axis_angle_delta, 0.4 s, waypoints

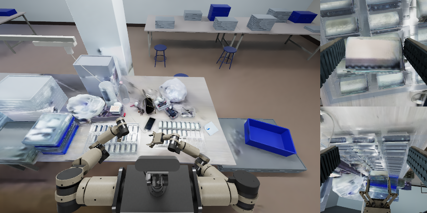R 415 88 132, 24 68 -69, -97 21 -13, 75. L 445 329 125, 10 20 -98, 99 -11 8, 68. Camera -104 0 1184, 65 -1 -76, 0 -100 2

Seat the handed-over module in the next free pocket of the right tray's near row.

right position: -0.6 1.8 0.6; rotation: 0.45 -0.89 0.07 0.2; gripper: 7.6
left position: -1.6 -12.0 -0.1; rotation: -0.17 -0.30 -0.94 0.5; gripper: 5.7
